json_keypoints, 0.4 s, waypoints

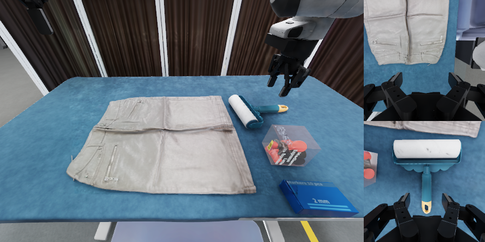R 547 -313 111, -1 3 -100, 98 18 0, 60. L 331 253 310, 0 1 -100, -100 -3 0, 85. Camera 84 -10 361, 74 4 -67, 5 -100 -1
{"right": {"points": [547.2, -315.5, 231.0, 507.3, -319.6, 111.0, 585.8, -305.4, 111.0]}, "left": {"points": [330.9, 251.9, 429.8, 278.1, 251.7, 309.9, 383.0, 254.4, 309.7]}}

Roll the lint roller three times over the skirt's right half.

{"right": {"points": [550.7, -315.8, 141.5, 510.4, -321.4, 21.7, 588.9, -306.1, 21.3]}}
